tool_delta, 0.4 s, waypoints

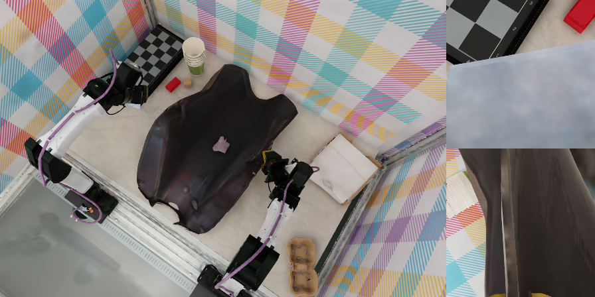R 150 1128 323, -40 41 82, -19 84 -51, 8. L -316 1052 531, 1 86 50, 100 3 -7, 57. Camera 1293, 0 96 29, 100 0 0

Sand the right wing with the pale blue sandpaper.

R500500500500500500492 L484556390474539476460
